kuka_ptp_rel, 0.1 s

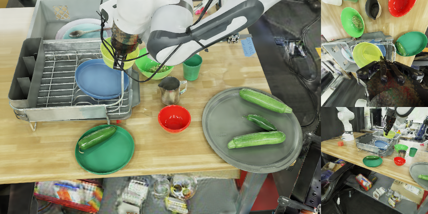R joints -11 37 23 -90 -34 141 2, 782 83 240, 36 -11 -93, -39 89 -25, 3. Camera 285 673 941, 33 -56 -76, -86 -51 0

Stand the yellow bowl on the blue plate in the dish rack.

PTP_REL {A1 0.73, A2 3.00, A3 -0.05, A4 4.01, A5 0.00, A6 -0.42, A7 -1.63}
GRIP(0.0)
